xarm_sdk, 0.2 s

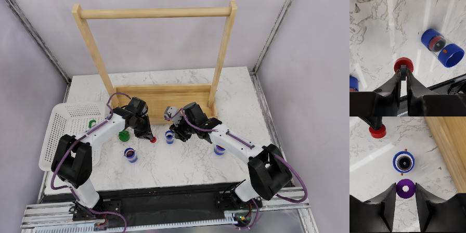R 294 -60 118, 33 63 -71, 88 -47 0, 30. L 305 67 78, 18 -36 -92, 5 -93 37, 7. Camera -105 -36 965, 50 -2 -87, -6 -100 -1
right.set_servo_cartesian([293.8, -60.3, 118.1, -179.7, -45.1, 61.6])
right.set_gripper_position(292)
left.set_servo_cartesian([304.5, 67.1, 78.1, 158.1, -8.3, 6.5])
left.set_gripper_position(69)

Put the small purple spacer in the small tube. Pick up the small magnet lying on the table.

right.set_servo_cartesian([299.7, -46.5, 114.4, -179.3, -44.6, 60.9])
right.set_gripper_position(0)
left.set_gripper_position(0)
